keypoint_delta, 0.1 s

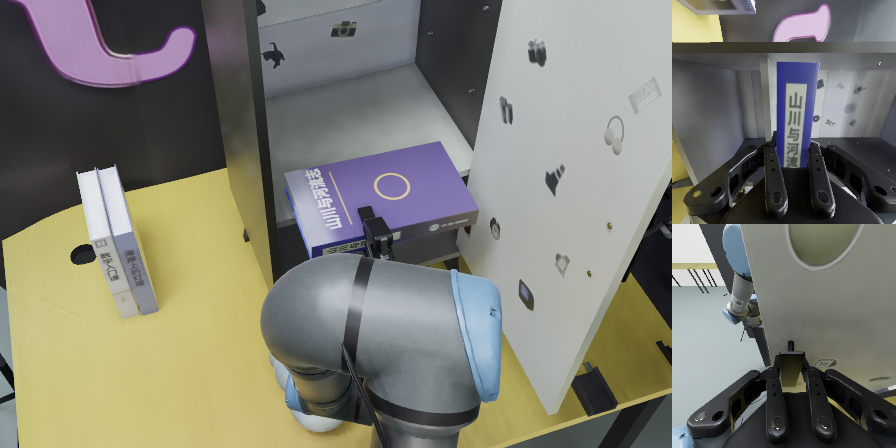R 370 750 608, -77 57 -28, -35 0 94, 33. L 46 932 765, -25 1 97, -1 -100 1, 37. Camera 1307, 0 77 63, 100 0 0

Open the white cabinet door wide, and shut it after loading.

R500500500489500531511500469 L498501517495537499495463499
